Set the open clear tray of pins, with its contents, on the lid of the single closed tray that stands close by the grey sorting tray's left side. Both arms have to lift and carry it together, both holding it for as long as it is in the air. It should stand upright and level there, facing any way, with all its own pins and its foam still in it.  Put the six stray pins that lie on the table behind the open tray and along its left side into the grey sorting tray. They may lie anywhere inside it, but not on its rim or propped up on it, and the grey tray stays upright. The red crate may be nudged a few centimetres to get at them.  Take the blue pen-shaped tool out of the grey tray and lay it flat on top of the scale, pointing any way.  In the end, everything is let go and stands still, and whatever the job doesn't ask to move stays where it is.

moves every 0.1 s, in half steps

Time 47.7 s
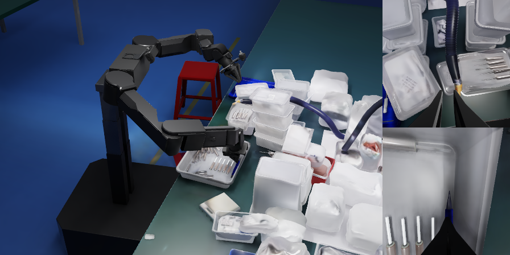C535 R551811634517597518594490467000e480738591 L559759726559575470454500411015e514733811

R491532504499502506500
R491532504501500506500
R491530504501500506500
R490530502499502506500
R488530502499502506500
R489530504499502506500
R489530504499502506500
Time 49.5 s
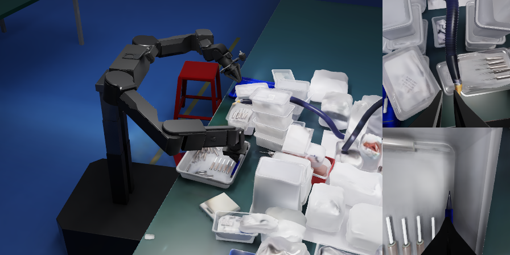C535 R550811634515597517593492465001e481738592 L559759726559575470454500411015e514733811

R500478512502498502508
R509476523500502500514
R514472532502504498508
R512476540502500498506
R508480539502498500500
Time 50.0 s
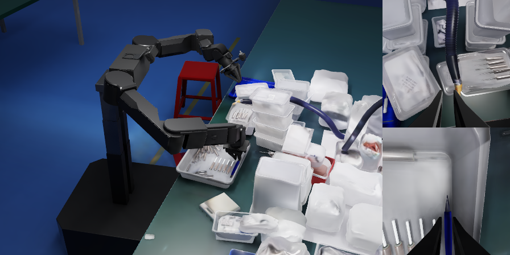C535 R551809636514598516592493461014e482738593 L559759726559575470454500411015e514733811

R506480533
R509486527504498497506
R507492527504498497506
R505492526
R502498522
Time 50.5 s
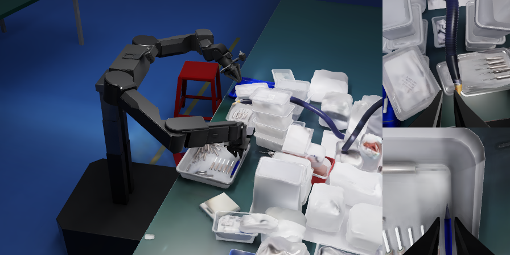C535 R552808639515598516592493461019e483738594 L559759726559575470454500411015e514733811

R499506516
R499504516
R499502515
R497502515
R497502515
R497502515
R496502513
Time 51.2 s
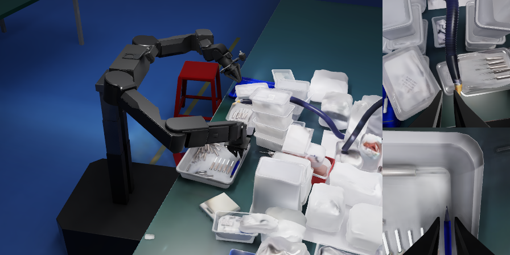C535 R553808640515597517592492461019e484738594 L559759726559575470454500411015e514733811

R496502513
R498502509
R499500506
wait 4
R498508502498498500500
R497514505498496500500
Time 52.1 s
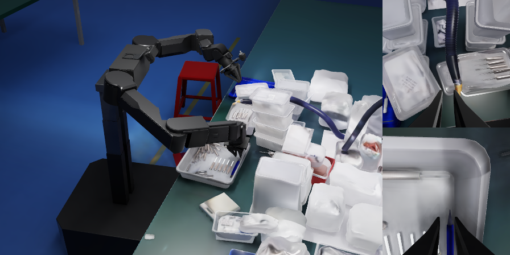C535 R552809641515597517592492462019e484738595 L559759726559575470454500411015e514733811

R497512505
R498512500
R500514498
R500514498
R502514498
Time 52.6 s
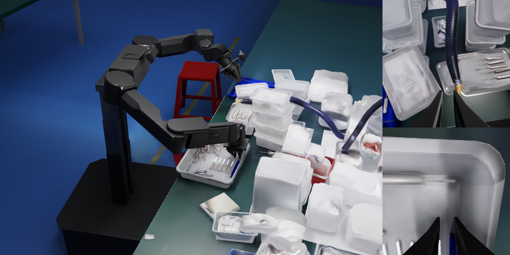C535 R552812643515597518593493464019e485740595 L559759726559575470454500411015e514733811

R503514495
R503514493
R501514494
R500510492498500500487
R498510492498500500488
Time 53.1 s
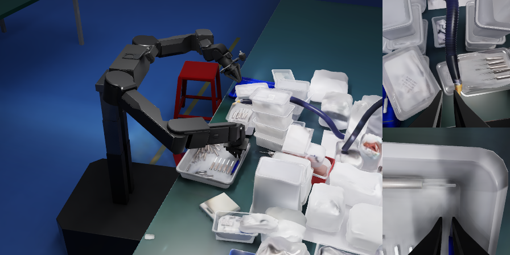C535 R552812644516597518593492465009e485740596 L559759726559575470454500411015e514733811

R498510492498502502494
R497512493
R497510493
R497510493
R497510493498502502513
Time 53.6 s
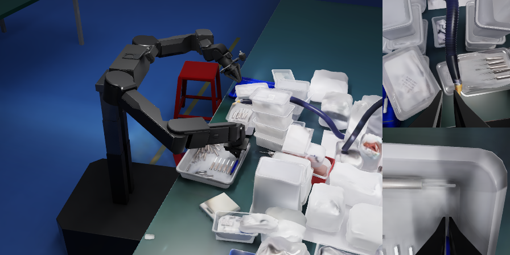C535 R552812644516597518593492465006e485740596 L559759726559575470454500411015e514733811

R497510493498502502513
R498510492498502502509
R498510492
R498508492
R498508492
R499508494
R498508492
R499508494
R498508492
R498508492
R498508492
R498508492
R499508494
R498508492
R498508492
R499508494
R499508494
R498508492
R498508492
R499502494
R499494496
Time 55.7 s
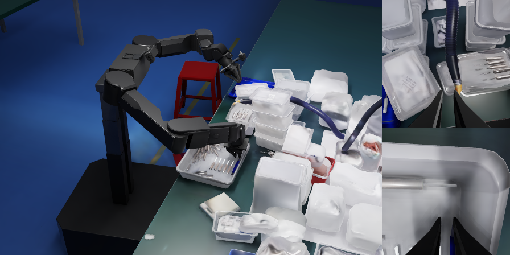C535 R552813644515597518593492465016e485740596 L559759726559575470454500411015e514733811

R501488494
R502480491
R506480489
R510480488
R512480488
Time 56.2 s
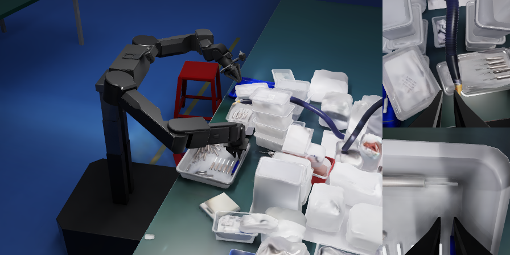C535 R552812644513598517593494465017e485740596 L559759726559575470454500411015e514733811

R512480489
R511480492
R511480492
R511480492
R509482494
R508484498
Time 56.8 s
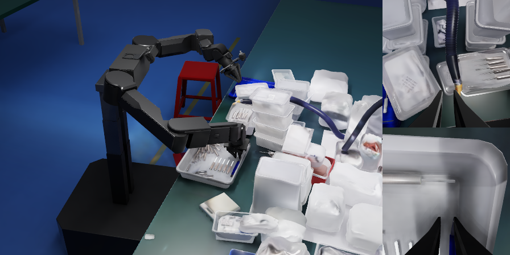C535 R552812643513598517593493465017e485740596 L559759726559575470454500411015e514733811

R506486501
R504490501
R502492502
R502494502
R500496500
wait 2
R500504498
R502510498
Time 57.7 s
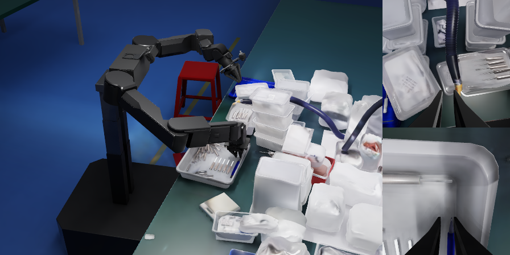C535 R553811643514597517593493464017e485739596 L559759726559575470454500411015e514733811

R499516496
R497520494
R497522494
R495524495
R495524495498500502494
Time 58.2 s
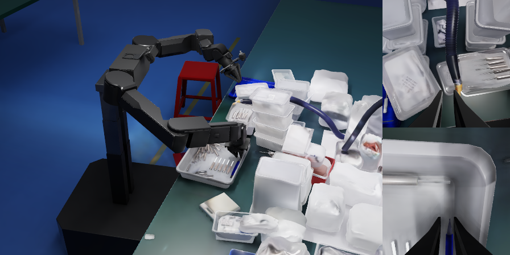C535 R554811642516597518593491465016e485739596 L559759726559575470454500411015e514733811

R493522497498500502494
R494520499
R494518499
R494518499
R494518499
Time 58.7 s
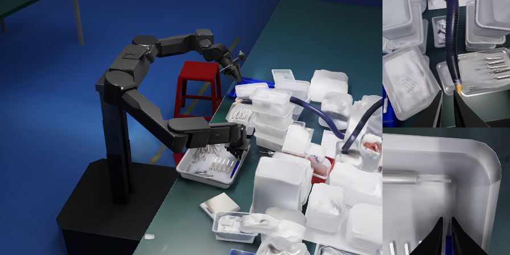C535 R553812642515597517593492465011e485740596 L559759726559575470454500411015e514733811

R496514501500500502495
R498508500500500502495
R498508498
R500508498
R500508498
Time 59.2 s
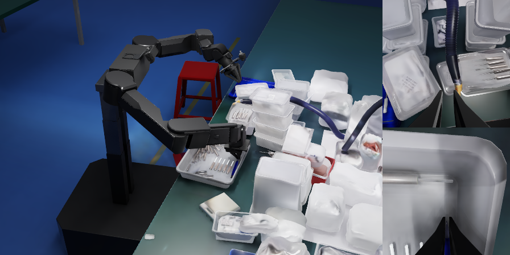C535 R553813642515597518593492465005e485740596 L559759726559575470454500411015e514733811

R500506498
R496504499
R494500499
R492498502
R489498504
R489498504500498500514
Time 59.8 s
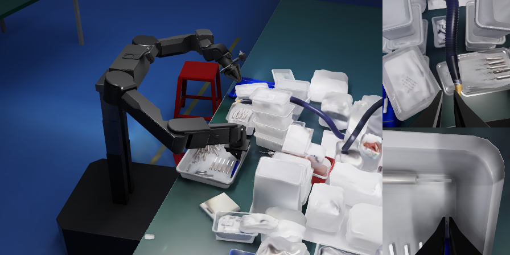C535 R553813642515597517593492463007e485740596 L559759726559575470454500411015e514733811

R490498502500498500514
R488498502500498502509
R490498502
R490500502
R490500502
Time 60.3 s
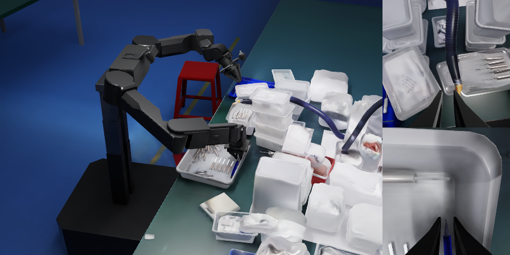C535 R553813641516597516592491463017e485740596 L559759726559575470454500411015e514733811

R493500503
R497500505
R499500504
R499500504
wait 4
R504500499
R509500494
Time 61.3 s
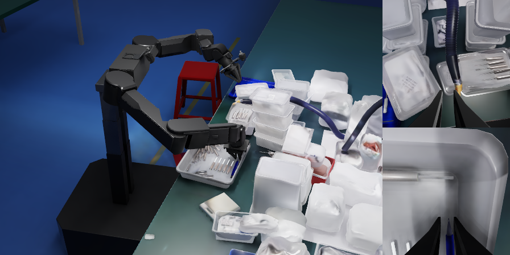C535 R552813642515597517593492464017e484740595 L559759726559575470454500411015e514733811

R507500482500498500500
R504500477
R499500465498500498500
R498500460496500499500
R500500457
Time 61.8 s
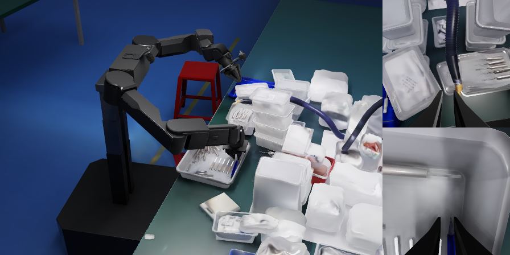C535 R551813641513597521595494469017e484740595 L559759726559575470454500411015e514733811

R501500455494504499500
R501500453494504499500
R503500451493506497500
R505500450493508497500
R503504453493508497500
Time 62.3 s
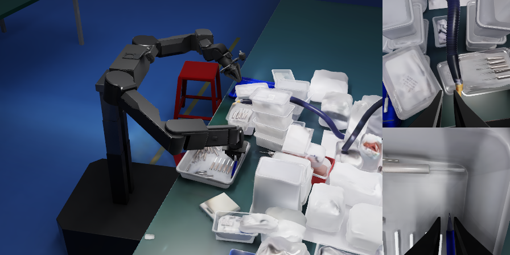C535 R550813640513597522595494471017e483739594 L559759726559575470455500411015e514733812

R506508456494508499500
R505512462492506500500
R505514464492508500500
R505514464492508500482
R503514465492508500482
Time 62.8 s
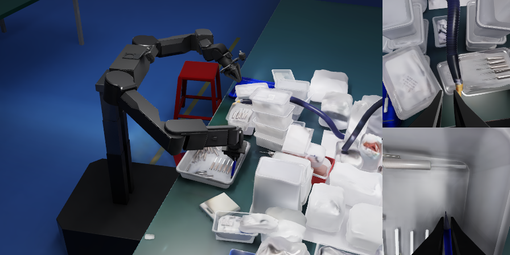C535 R549813639513597522596494472009e483739593 L559759726559575470455500411015e514733812

R507512462494508499491e493508495
R505512462494508499492
R507512464494510499492
R505512464494510501492
R505512464494510501492
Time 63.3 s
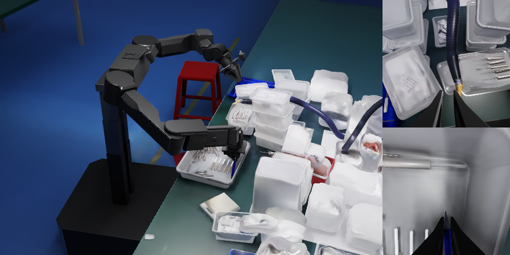C535 R549813639513597521596493472009e482740593 L559759726559575470455500411015e514733812

R505512464494510501492
R505512464496510501492
R505512464496510501492
R505512464494510499492
R505512464494510499492
R505512464496510501492
R506512466496510501492
R505512464496510501492
R505512464496510501492
R505512464496510501492
R505512464494510501492
R505506483496506501492
R504498499498504498492
R504490501496504499492
R506482501498506500492
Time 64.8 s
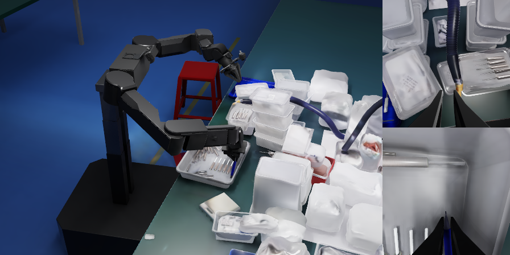C535 R549813638512598518595493470008e483740593 L559759726559575470455500411015e514733812

R515482513500508498492
R526482528499508496492
R524486542501506496492
R528488550501506496492
R519494537
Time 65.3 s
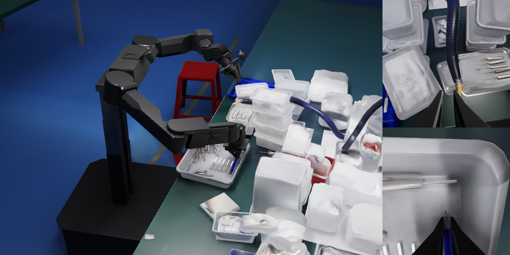C535 R552812644514598517593493463008e485740596 L559759726559575470455500411015e514733811

R517500523
R514502510
R513498506
R513496502499500496516
R513496504499500496516
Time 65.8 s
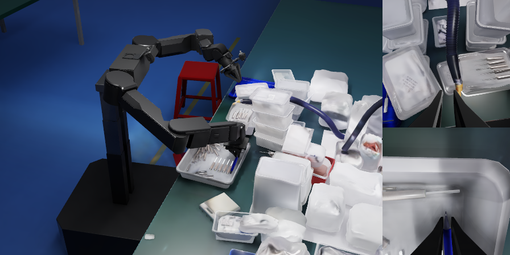C535 R552813646514598517593493463015e486741597 L559759726559575470454500411015e514733811

R511496504500502498513
R509496504
R509498504
R509496504
R507496507
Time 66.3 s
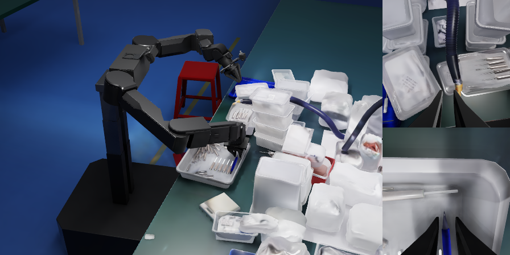C535 R553813646514598517593493463022e486741597 L559759726559575470454500411015e514733811

R504482501500498498500
R501468496500496498500
R498462480
R500460467501498496500
R500462459
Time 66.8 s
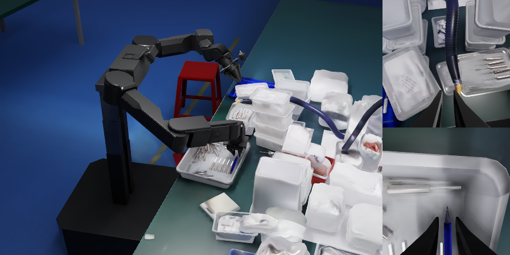C535 R551811644512598517594494467022e486740596 L559759726559575469454500411015e515733811

R501470461
R500476469e480496481
R501480473e482500483
R499486472
R492498467
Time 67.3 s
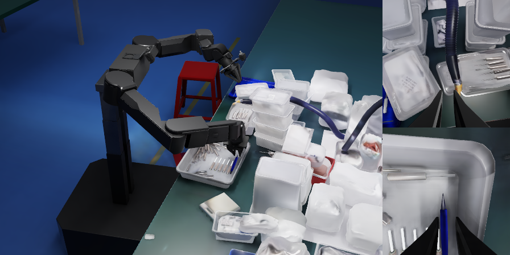C535 R551808641513597518594493467022e483739594 L559759726559575469454500411015e514733811

R492498471
R497500476
R499504482
R497502484
R499498482
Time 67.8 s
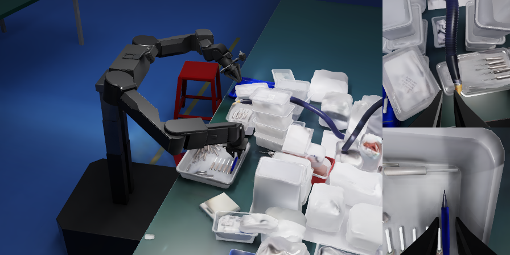C535 R550809640513598518594493467022e482740593 L559759726559575469454500411015e514733811

R500494482
R500494482
R501494484
R501494484
R501494484
R500496490
R501496496
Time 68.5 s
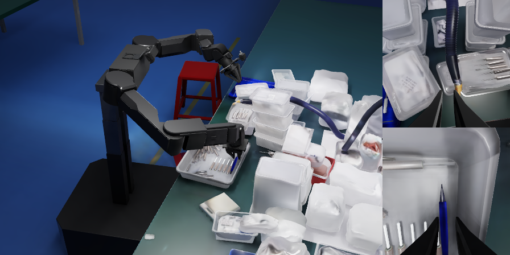C535 R550809638514597517593493465022e481740592 L559759726559575469454500411015e514733811

hold
hold
R494506501500496500500
R488514502500492500500
R491518506500494502500
R493522507
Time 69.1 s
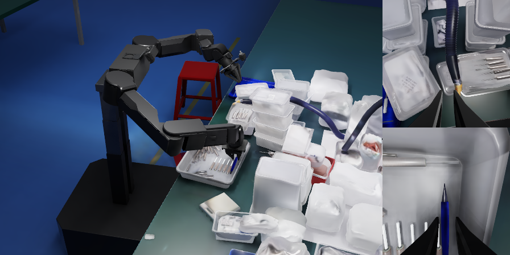C535 R550810638514597518594492468022e481740592 L559759726559575469454500411015e514733811

R498522509
R498520509
R498518511
R498516513
R500516512
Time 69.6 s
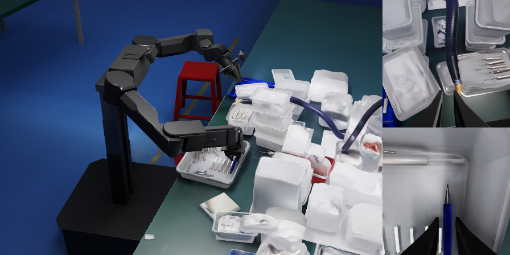C535 R549813638514597518595492469022e481741592 L559759726559575469454500411015e515733811

R500516512
R500518510
R500522510
R498522511498500502477
R498522511498500502476
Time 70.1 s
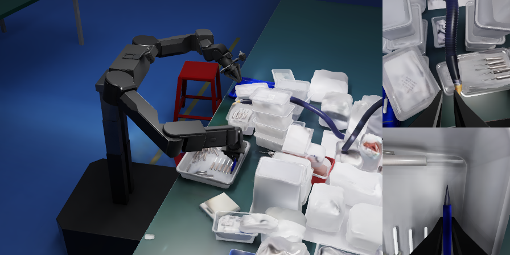C535 R549813638515597518595491469011e481742592 L559759726559575469454500411015e515733811

R498520511501498504489
R494518511501498504489e508512509
R494518511499498504489
R492518512
R494516513
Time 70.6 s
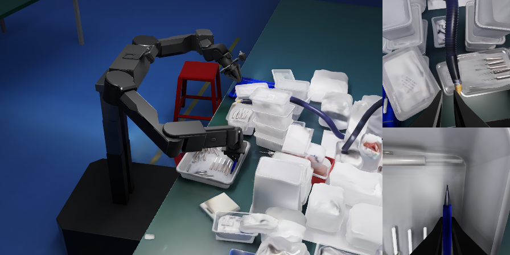C535 R550813638515597518595491469011e481742592 L559759726559575469454500411015e515733811

R494516513
R494516513
R494516513
R494516511
R493516507
R493516505
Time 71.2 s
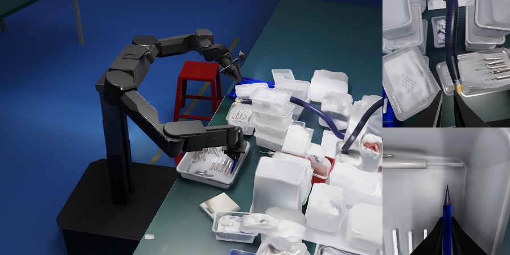C535 R550813639515597518595491469011e481742593 L559759726559575469454500411015e515733811

R493514503
R493514503
R493514505
R495514505
R493514505
R495514505
R493514505
R494514503
R491490506
R487464507
R486430503
R489400496501500496490
R498406458500506492490
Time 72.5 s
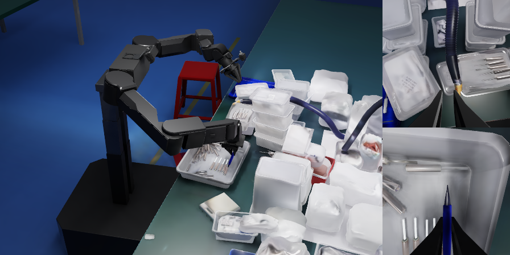C535 R546804639511598518595495469011e480738591 L559759726559575469454500411015e514733811

R495434432498510492490
R489456425499512496490
R489464425501512496490
R495466422501512494490e455490470
R495470413499514494490e453492470
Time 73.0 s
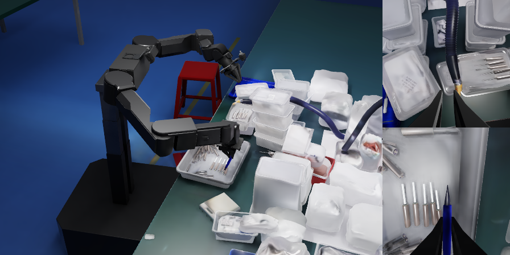C535 R543798624513598517593494463011e471734584 L559759726559575470454500411015e514733811

R500476437501514496490
R494488430500514498490
R491486424502514498490
R491484404499518496490
R495484423499516496490
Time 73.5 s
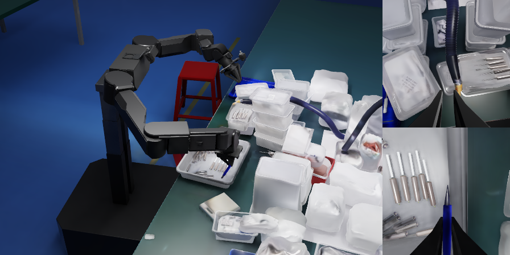C535 R541797611514598516590494457011e465734581 L559759726559575470454500411015e514733811

R496482429499516496490
R494482428501514496490
R490480406499518496490
R493480422499516496490
R496480425499514496490
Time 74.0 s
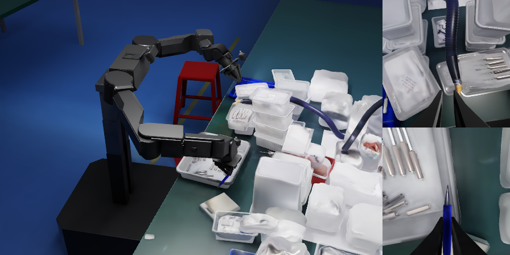C535 R538797596515598514585494448011e460733578 L559759726559575469454500411015e514733811

R495478423499514496490
R494476405499518496490
R495474423499516494490e478500490
R497478423499518494490e480502492
R491490424503514493490
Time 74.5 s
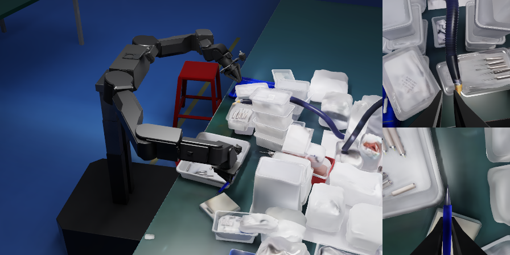C535 R537796581517598513582493443011e458733577 L559759726559575470454500411015e514733811

R485502411500518498490
R490492437500516498490
R496504458499510496490
R497516472501506496490
R495524473502508500490
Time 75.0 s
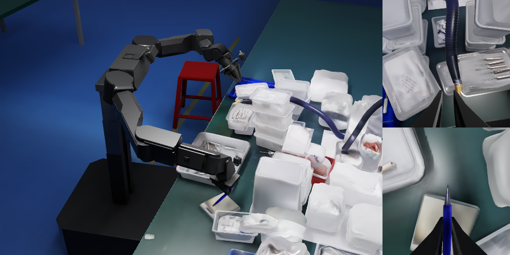C535 R535802571518598511577493437011e458735577 L559759726559575470454500411015e514733811

R497516476
R506506487
R507498495
R507498495
R507500493
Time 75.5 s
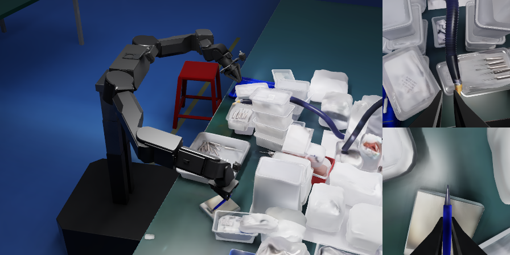C535 R534806569518598511577493436011e458737577 L559759726559575470454500411015e514733811

R505502495
R505504495
R505502495
R507498497
R507492497499502496514
